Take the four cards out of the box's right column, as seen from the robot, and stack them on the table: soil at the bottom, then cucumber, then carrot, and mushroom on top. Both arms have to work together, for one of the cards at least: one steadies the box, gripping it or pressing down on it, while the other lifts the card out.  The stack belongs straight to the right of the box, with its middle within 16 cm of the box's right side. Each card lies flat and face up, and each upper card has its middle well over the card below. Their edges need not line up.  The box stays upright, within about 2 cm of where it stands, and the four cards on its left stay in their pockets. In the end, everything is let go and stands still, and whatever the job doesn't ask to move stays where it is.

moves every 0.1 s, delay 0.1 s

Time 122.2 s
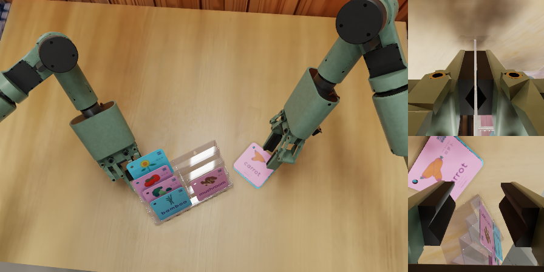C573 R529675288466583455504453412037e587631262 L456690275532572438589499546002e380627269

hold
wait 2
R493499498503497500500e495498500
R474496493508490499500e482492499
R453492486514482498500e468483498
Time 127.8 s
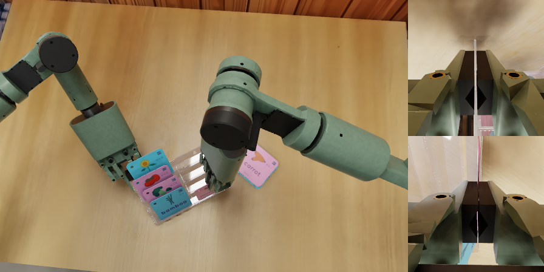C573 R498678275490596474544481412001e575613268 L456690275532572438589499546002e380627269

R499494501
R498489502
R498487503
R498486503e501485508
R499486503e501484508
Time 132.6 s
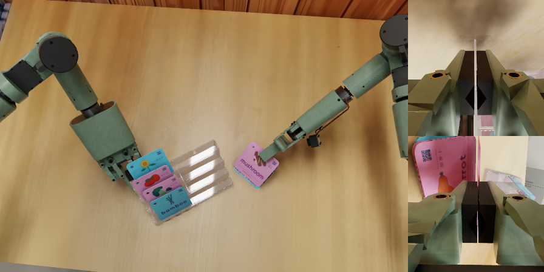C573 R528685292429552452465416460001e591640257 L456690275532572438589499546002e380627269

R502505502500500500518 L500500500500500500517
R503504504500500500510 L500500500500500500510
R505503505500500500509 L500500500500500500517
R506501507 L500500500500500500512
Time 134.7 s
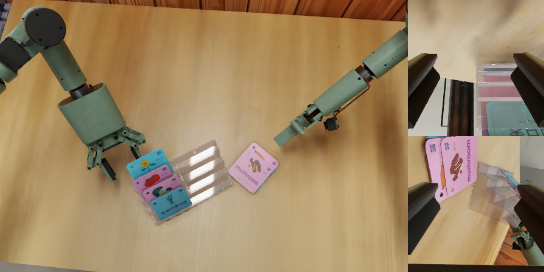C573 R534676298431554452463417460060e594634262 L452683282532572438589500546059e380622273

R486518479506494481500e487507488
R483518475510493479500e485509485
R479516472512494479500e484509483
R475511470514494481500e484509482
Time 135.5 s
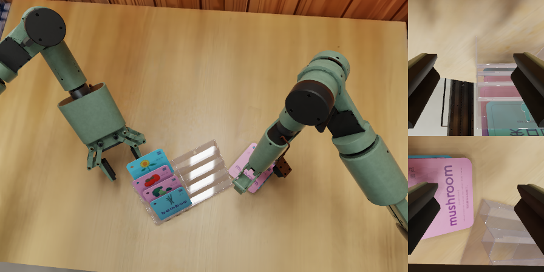C573 R516685276476592470437461433060e583640251 L452683282532572438589500546059e380622273

R488497486506498498500e496502494
R496499495e498501497
hold
hold
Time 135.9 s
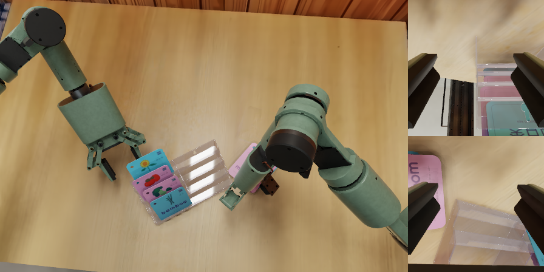C573 R512685272479595477437469429060e581641249 L452683282532572438589500546059e380622273

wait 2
R501503501500500500486
R501507502500500500486
R501508501500500500474
R501508501500500500486e513499507
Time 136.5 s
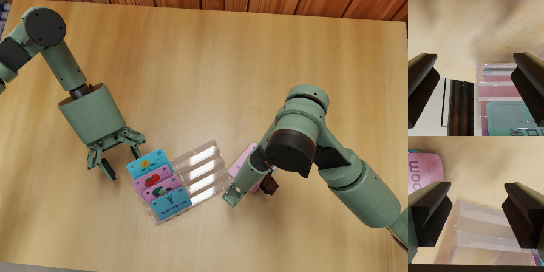C573 R512686272479595477437469429040e582641249 L452683282532572438589500546059e380622273

R501508501500500500476e515498509
R502508502501500500487
R501508501500500500485
R501508501500500500495
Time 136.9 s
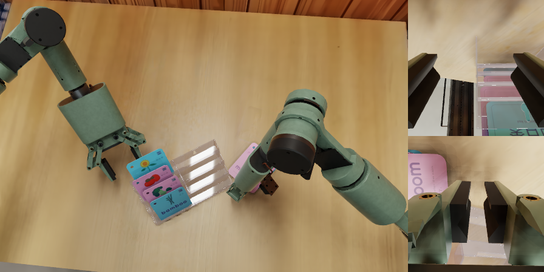C573 R512689272479595477437469429010e586642251 L452683282532572438589500546059e380622273

R501507501e509499505
R501507500500500500506e510498507
R502506502500500500506
R503506503500500500505
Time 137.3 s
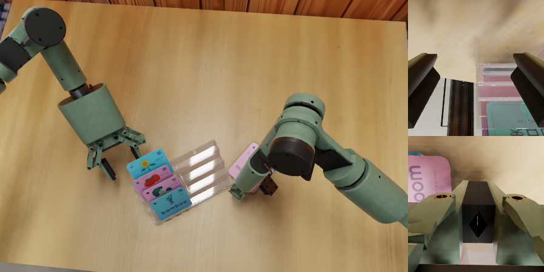C573 R513693272479595477437469429000e589642252 L452683282532572438589500546059e380622273

R505503506500500500505
R508501509500500500505
R507500509500500500505e510495510
R506500507500500500505e509494510
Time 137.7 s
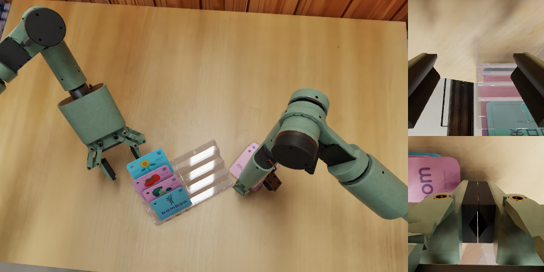C573 R515694275479595477437469429001e591641253 L452683282532572438589500546059e380622273

R505500506500500500505
R504500505500500500505
R501495502500500500508
R499491499500500500508
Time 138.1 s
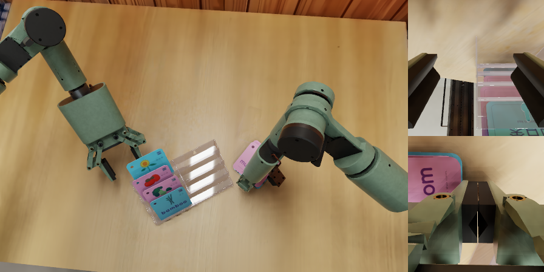C573 R517694277479595477437469429001e593640255 L452683282532572438589500546059e380622273

R500488498500500500525
R502486498500500500521
R502486498500500500514
R501488499
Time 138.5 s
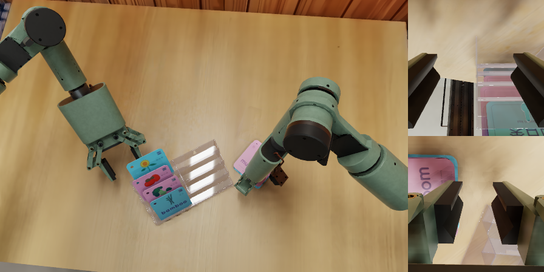C573 R518689277479595477437469429026e593639256 L452683282532572438589500546059e380622273

R501488499500500500516e503494507
R502487498500500500515e503493508
R503486499500500500511
R502487499
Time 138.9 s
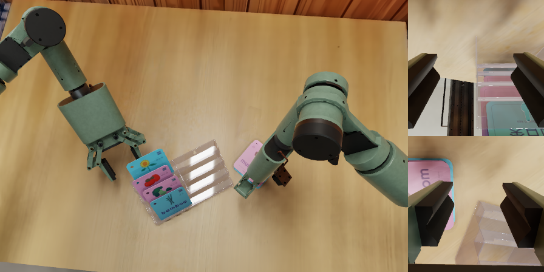C573 R518683276479595477437469429040e593637258 L452683282532572438589500546059e380622273

R502487498500500500516
R502487498500500500516
R501492499500499500512
hold
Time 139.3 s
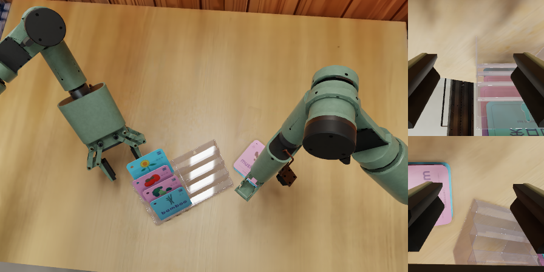C573 R519678275479595477437469429055e593636259 L452683282532572438589500546059e380622273

hold
hold
hold
hold
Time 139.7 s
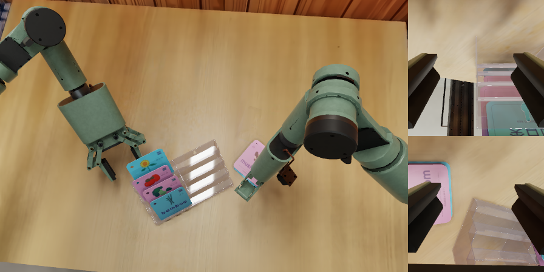C573 R519678275479595477437469429056e593635260 L452683282532572438589500546059e380622273

hold
hold
hold
hold
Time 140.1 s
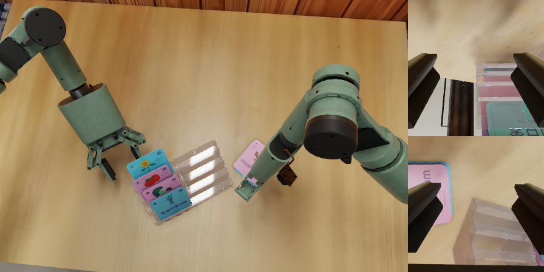C573 R519678275479595477437469429056e593635260 L452683282532572438589500546059e380622273

hold
hold
hold
hold
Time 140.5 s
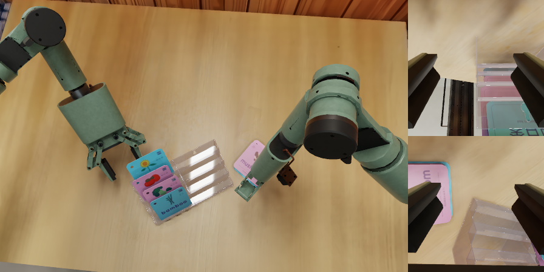C573 R519678275479595477437469429056e593635260 L452683282532572438589500546059e380622273

done
